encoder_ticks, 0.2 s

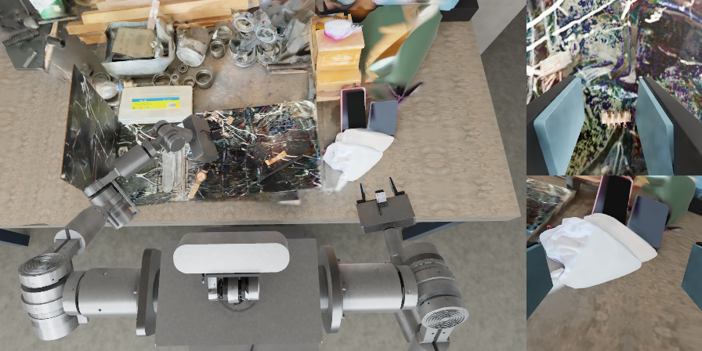R joints 59 -85 72 118 -46 -25 -153, 312 -409 137, 93 1 -37, 13 -95 29, 82. L joints -128 -89 149 -64 -46 56 27, 513 109 26, 18 -51 -84, -95 -32 -1, 32. Camera -8 -44 1207, 32 0 -95, -2 -100 0
2716,1086,2871,3392,1525,1762,306,82,594,1035,3738,1319,1524,2683,2355,32

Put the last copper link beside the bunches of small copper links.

2716,1086,2871,3392,1525,1762,306,82,601,1040,3740,1306,1535,2679,2346,33
